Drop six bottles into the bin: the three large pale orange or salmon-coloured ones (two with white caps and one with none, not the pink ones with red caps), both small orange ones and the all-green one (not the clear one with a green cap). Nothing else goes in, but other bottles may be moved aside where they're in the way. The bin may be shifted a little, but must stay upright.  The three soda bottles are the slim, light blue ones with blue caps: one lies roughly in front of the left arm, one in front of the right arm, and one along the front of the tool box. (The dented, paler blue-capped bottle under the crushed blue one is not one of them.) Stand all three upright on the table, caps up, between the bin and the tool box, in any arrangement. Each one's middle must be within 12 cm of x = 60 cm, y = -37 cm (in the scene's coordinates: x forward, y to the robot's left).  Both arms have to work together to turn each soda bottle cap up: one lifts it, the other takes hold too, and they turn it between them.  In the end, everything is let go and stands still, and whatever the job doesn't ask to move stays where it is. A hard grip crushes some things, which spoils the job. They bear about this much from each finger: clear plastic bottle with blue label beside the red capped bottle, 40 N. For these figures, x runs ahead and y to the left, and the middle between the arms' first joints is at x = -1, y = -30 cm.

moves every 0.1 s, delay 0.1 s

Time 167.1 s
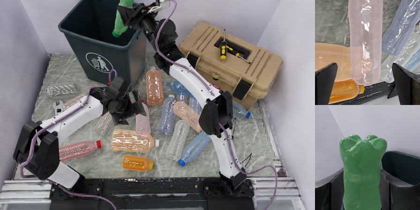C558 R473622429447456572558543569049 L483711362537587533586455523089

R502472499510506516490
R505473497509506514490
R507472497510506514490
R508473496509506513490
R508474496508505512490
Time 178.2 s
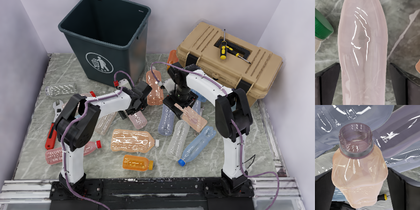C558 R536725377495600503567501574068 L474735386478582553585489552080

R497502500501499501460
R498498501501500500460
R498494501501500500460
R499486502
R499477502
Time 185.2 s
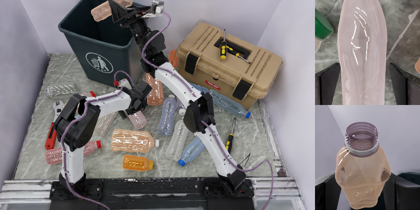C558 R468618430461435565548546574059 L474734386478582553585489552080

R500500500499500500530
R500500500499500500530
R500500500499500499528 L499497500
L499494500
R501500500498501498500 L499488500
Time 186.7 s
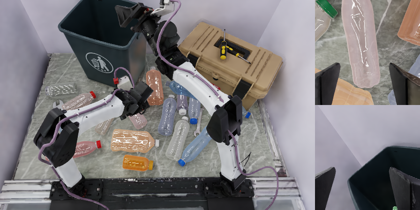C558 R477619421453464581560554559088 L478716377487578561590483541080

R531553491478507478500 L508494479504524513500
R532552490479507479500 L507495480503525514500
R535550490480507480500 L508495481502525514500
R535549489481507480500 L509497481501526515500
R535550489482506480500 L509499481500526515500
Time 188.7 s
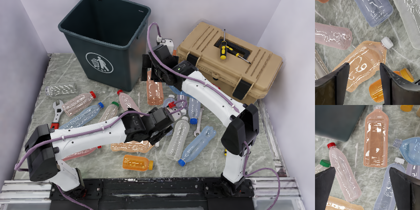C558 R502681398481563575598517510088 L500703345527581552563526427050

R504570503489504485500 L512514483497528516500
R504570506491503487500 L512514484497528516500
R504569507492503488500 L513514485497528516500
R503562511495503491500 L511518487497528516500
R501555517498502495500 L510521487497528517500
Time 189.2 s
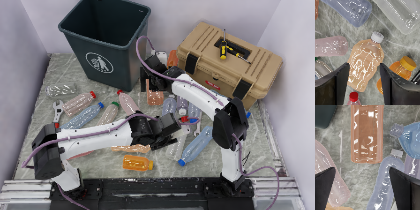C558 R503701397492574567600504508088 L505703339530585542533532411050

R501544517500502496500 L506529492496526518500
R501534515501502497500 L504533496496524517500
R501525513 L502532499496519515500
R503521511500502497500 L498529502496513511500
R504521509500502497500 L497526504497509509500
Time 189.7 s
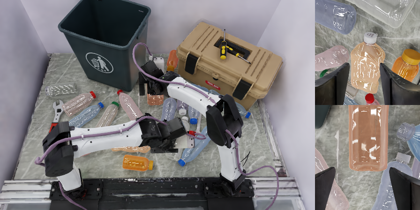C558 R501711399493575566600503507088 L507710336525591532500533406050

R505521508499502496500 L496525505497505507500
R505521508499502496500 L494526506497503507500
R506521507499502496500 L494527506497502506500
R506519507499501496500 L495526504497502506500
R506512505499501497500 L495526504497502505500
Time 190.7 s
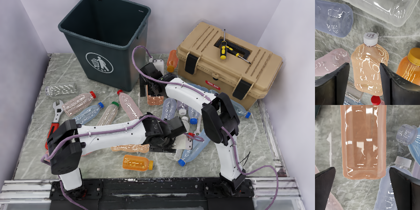C558 R502717401496576565600500506088 L506715338521593530493532405050

R499497500 L497519500497501504500
R499497500 L497519500497501504500
R499497500 L496517500497501504500
R499497500 L497511501
R499497500 L499504501
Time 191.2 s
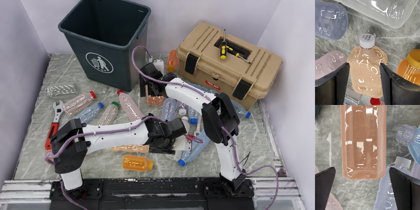C558 R502717402496576565600499506088 L505719338518594527492529405050

R499497500
R499497500
R499497500
R499498500
R499498500
R499498500 L499502500
R499498500 L499505501
R499498500 L499514503
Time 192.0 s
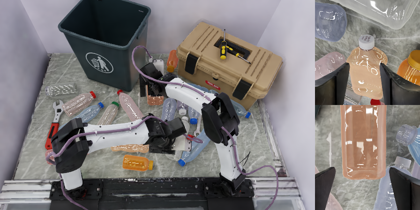C558 R502717402496576565600499506088 L505720338518595527491529405050

R499498500 L500522505
R499498500 L501530509
L503535512
L505530512
L507524511502501497500
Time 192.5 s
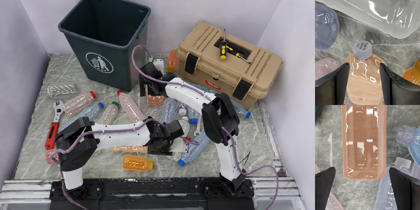C558 R502717402496575566600500506088 L503730340516595526491528404050

L508516508502501496500
L508512507501501497500
L507507505
L505504504
L504501502
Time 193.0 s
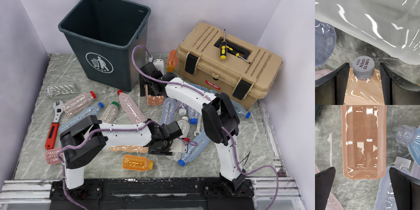C558 R502717402496575566600500506088 L504736343518595527491528405050

L503499501
L502500501501500499460
L502500501501500499460
L502500501500500499462
L501500501500500500472
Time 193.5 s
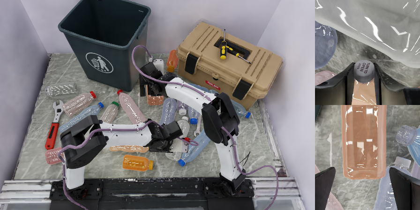C558 R502717402496575566600500506088 L505736343519594527491529405029

L500497500500500500472
L500493499500500500472
L500485498
L500476497
L499463495501500499490
L498450495503500497490
L495440495505501495490
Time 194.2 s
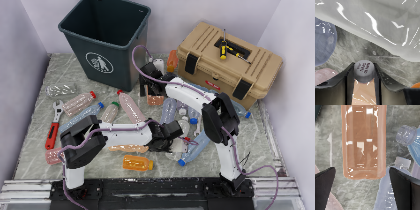C558 R502717402496575566600500506088 L504734342517595526491528404029

L492434495507501494490
L489435496508502493490
L486438499509503494490
L483441503510503494490
L481443505511503494490
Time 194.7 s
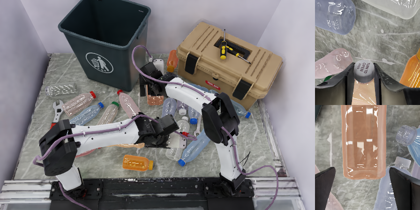C558 R502717402496575566600500506088 L502715341526592531491534406029

L480443508512503493490
L479443511512503493490
L478445514513503493490
L478446515513503493490
L480446516513503493490
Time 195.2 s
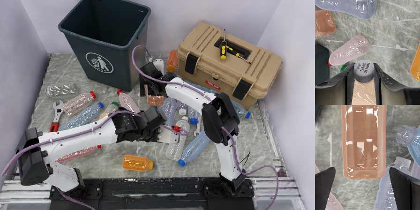C558 R502717402496575566600500506088 L497700343535586538491544410029

L481445518513503493490
L483444519513502492490
L485443519513503492490
L486443519513503492490
L486443518512504492490
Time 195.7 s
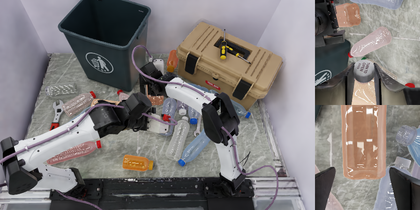C558 R502717402496575566600500506088 L490683351543576549494557418029

L487444518512504492490
L488444518512504492490
L489444517513504492490
L489444517513504492490
L489443517513504492490
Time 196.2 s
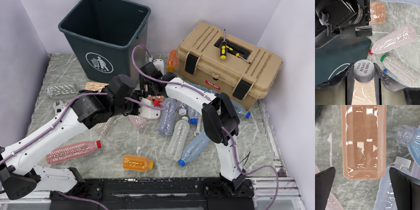C558 R502717402496575566600500506088 L485668360548567557497566425029

L490442518513504491490
L491442518514505491490
L492444518514505492490
L494446519514505493490
L496445521514505493490
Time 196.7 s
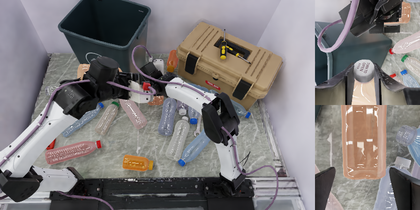C558 R502717402496575566600500506088 L480652369554555564501575434029

L498446523514505493490
L498448524513505493490
L498448525514505492490
L498446525515505492490
L499446525515506491490
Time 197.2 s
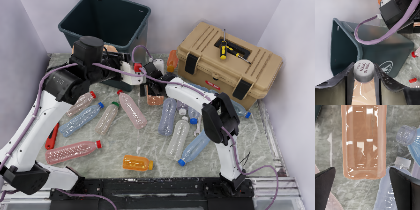C558 R502717402496575566600500506088 L477639378557546568504581442029

L500445526515506491490
L501446527515506490490
L501448528515507490490
L502450530515508489490
L502451531514508488490
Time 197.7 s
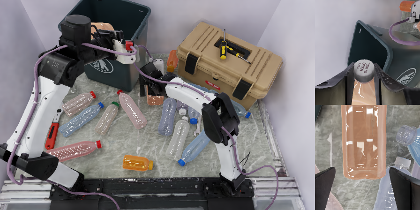C558 R502717402496575566600500506088 L474625392563532571510587451029

L503454533514509487490
L504456533513510486490
L504460534512510484490
L504461534511511483490
L506466520509509486490
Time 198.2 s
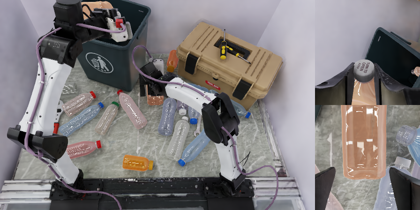C558 R502717402496575566600500506088 L473618409570518569518589458029

L506466516508509486490
L506467512508508487490
L504464513509508487490
L501470509508506490490
L502475508506505491490
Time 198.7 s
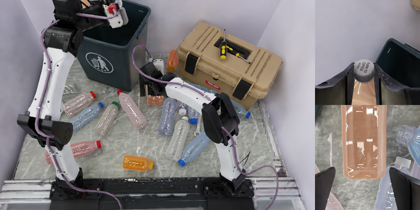C558 R502717402496575566600500506088 L473614419576506565527588460029

L502477505505505491490
L502475504506505492490
L501476504506504492490
L500478503505504493490
L501479500505503494490
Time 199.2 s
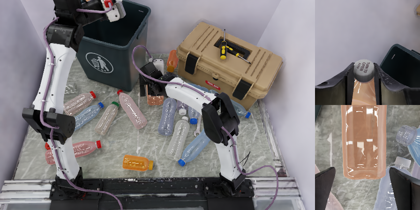C558 R502717402496575566600500506088 L474613424579500562531586460029

L500479500505503494490
L500480501505503494490
L499480500505502495490
L499481499505502496490
L499482496504501497490
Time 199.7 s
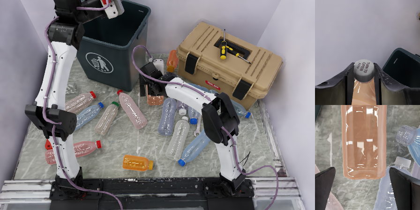C558 R502717402496575566600500506088 L474612427580497560534585460029

L500481494504501497490
L499481494504501497490
L499483494504501497490
L500486495504501498490
L499491497
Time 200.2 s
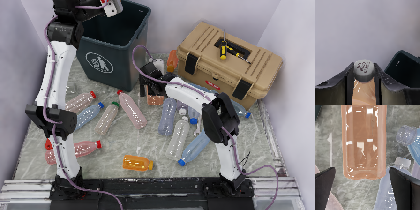C558 R502717402496575566600500506088 L474609426581494559535585461029

L499495498
L499496498
L499497499
L500499499
hold
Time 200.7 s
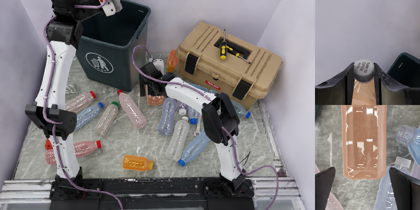C558 R502717402496575566600500506088 L474607426581492558536586462029

L500502500
L500502500
L500502500
L500502500
L500502500
L500502500
L500502500
R500503500 L500502500499499500540
R501505501498500500500 L500502500499499500540
R501514504497499500500 L500502500499500500540
R502524507495499501500 L501501499500500500524
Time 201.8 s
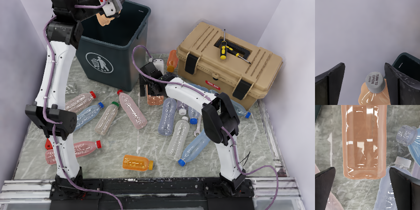C558 R502717402496576565600500506088 L474607426581492558536585462067

R502535512495499500500 L501502496499500501520
R502546516496500499500 L502504493497500502513
R501547516497500498500 L502507484495499504500
R499541514 L503511475493499506500
R499530511 L503517466490498509500
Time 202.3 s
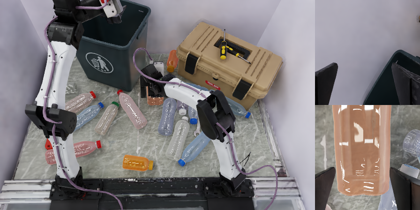C558 R503725404496578562600501506088 L474610426581495558535584459088

R500522510 L505520460488498510500
R502517508 L506526458487498511500
R504516506 L505533460485498512500
R504516504 L504538463484497513500
R505517503 L504540465484497513500
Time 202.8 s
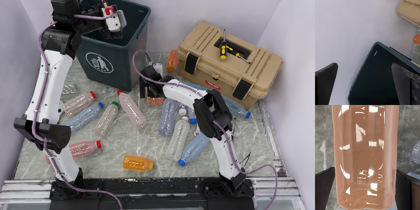C558 R501729407494577563600502506088 L475618412579513560526581448088

R505516501498500498460 L503543464483497513500
R504511500498499499460 L502542463483498513500
R502501498499499499460 L501539462484498513500
R502497496499500499460 L501537462485498513500
R502488494499500499460 L501539461485498514500
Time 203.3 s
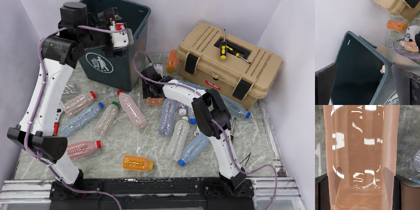C558 R502732408495578562600501507068 L477631399574535557516573434088

R502480493499500499460 L500538461485499514500
R503466491500501500490 L499538461485499514500
R504452490502502501490 L498538461485499513500
R504438490504503503490 L498539460485499513500
R503425492507503505490 L498537460485499513500
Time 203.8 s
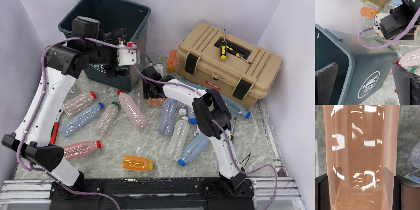C558 R503731406496580560600499507068 L478644385567555550506563422088

R502417494510503507490 L498536460485499513500
R501429496510503507490 L498526472488498510500
R503433494509503507490 L497527471488498510500
R506436492508501506490 L497529470487497510494
R509434490507499506490 L498534463485498512494
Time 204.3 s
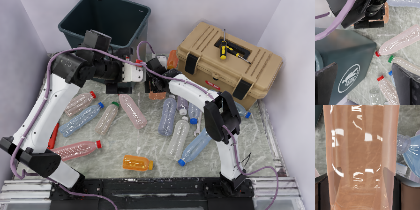C558 R504715405493576564600503507068 L478654373558570541498552415087

R511428488508497507490 L498536459484498513500
R513424487508495508490 L497535459484498513500
R514425486507493508490 L495536459484497513500
R514430483506492508490 L495535460484497513500
R513435481506492508490 L495535460484497513500
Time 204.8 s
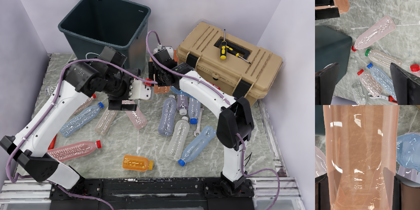C558 R508696402485572568599509511068 L479667359547584528490537408082

R511435479507492508490 L495534460484497514500
R508433478508493509490 L495535460485497514500
R506432478509494509490 L494535460485497514500
R502432479511494509490 L494536461485497514500
R499431481513494509490 L494535461485497514500
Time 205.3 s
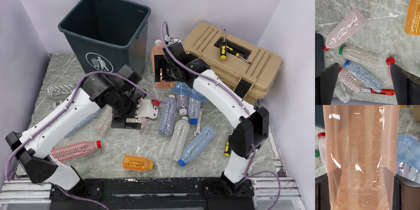C558 R511680397475566571597516520068 L479680346533594513485519403082

R492430485516493508490 L494536463486497514500
R486429487518492508490 L495537463486497514500
R480431496520491508490 L495539465487497514500
R475433502521490509490 L496540467487497513500
R472435512523491510490 L498543471489498512500
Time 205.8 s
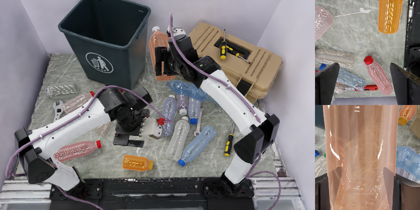C558 R510666395468557576595517527068 L478692334520598501484504401082

R470436519523492511490 L500545475490498511500
R469442525523493511490 L502547479491498509500
R467448528522493510490 L504547481492498507500
R470449526523492510490 L504544486494498505500
R472444524525491510490 L506541489496498503500
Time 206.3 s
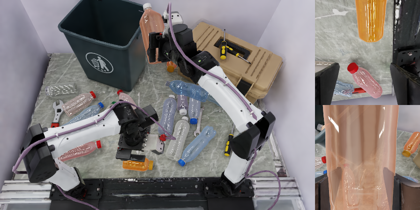C558 R501650405458535584591517538068 L476709324507599491485492401082

R472437520526491511490 L506532492497499501500
R471431519528492511490 L505524494497499501500
R469432520528494512490 L504514495497499501500
R467438520527495511490 L503509495497499501500
R464446518526495511490 L500507494496499503500
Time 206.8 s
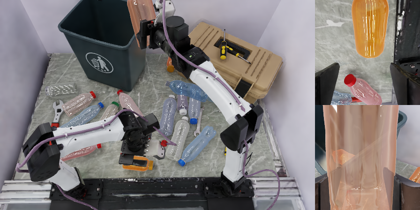C558 R491638415450511586587513549068 L478718323508599491486493401082

R461451516526495512490 L498507493496500503500
R459455514526495513490 L497506492495500504500
R456455510527495514490 L497506492495500504500
R466457501522495512490 L497506492495500504500
R470459497522495512490 L497503493496500503500
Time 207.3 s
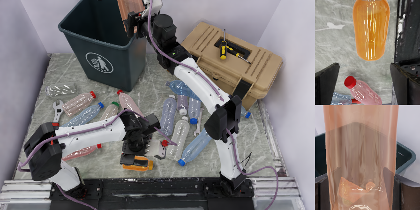C558 R478634428448488585585507553068 L479719323507599490486492401082

R475459494521496512490 L497500495
R476456494522496513490 L498499497
R478462492518496511490 L498499498
R479469490516496509490
R482472488514496509490
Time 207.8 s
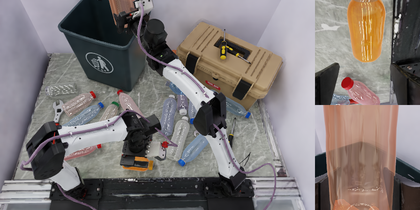C558 R470631433448470580583504555068 L478720322506599488487489402082

R484471487514496509490
R485473486513496508490
R486473486512496508490
R488475485511496507490
R487476484510496507490
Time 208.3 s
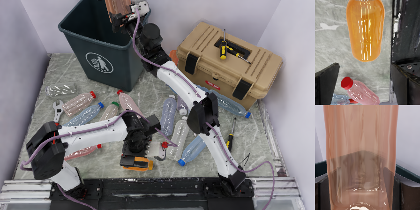C558 R466630435450459576583503556068 L478720322506599487487488402082

R487478484510496506490
R488477483509496506490
R490479483507496505490
R492479483506496504490
R494477483505496504490
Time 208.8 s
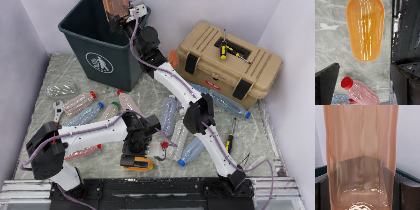C558 R464630435451454574582502557068 L478720322506599487487488402082

R494477483505497503490
R494479484505497503490
R494483485504497503490
R495490490503497502490
R498496496
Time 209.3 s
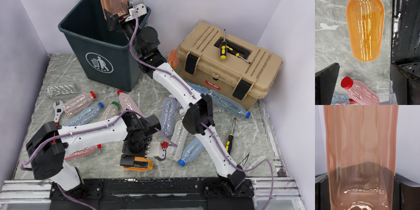C558 R463625431450449570581502559068 L478720322506599487487488402082

R502498500
R503499501
R503499501
R502499501
hold
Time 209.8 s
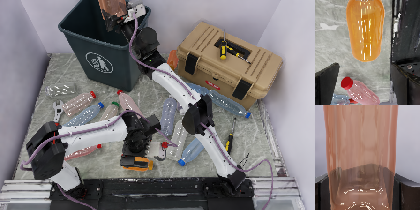C558 R462625430449448569580502560068 L478720322506599487487488402082

hold
R501500500499500500521 L500502500
R500500500499500500521 L499505500
R500500500499500500520 L498515498
L495524496501499500500
L496534495
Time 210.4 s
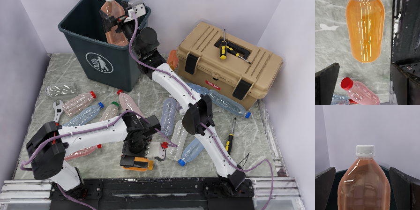C558 R462625430449448569580502560087 L478721321505599487487488402082

L500537496
R503500501498502500500 L504533500
R506501502496503499500 L506530502
R514502503492507499500 L505525502
R522503505488510499500 L503520502
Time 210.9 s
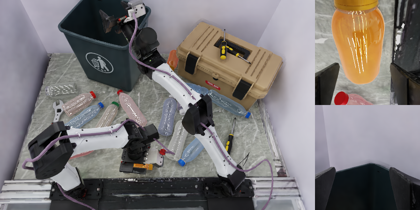C558 R462626431449450570580502560087 L477732319505599487487488402082

R534500503484515499500 L501514502
R545495501483518501500 L499510502
R551498499482520501500 L498508501
R554503499482521502500 L497508500
R553513500483520501500 L496508500500499503460
